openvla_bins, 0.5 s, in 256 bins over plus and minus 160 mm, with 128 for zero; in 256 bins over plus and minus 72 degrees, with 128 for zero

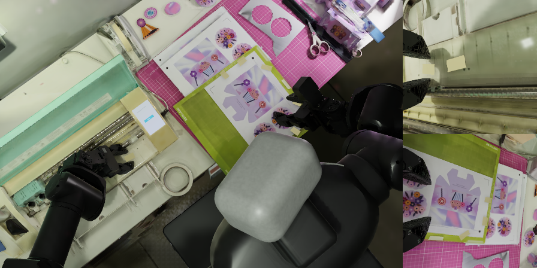R 239 -83 1225, -41 -20 89, 65 -75 14, 55. L -226 73 1277, 36 -5 93, -51 -85 15, 31. Camera 1317, 0 -17 -98

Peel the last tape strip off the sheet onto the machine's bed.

128 128 128 128 128 128 153 134 130 90 128 128 128 93
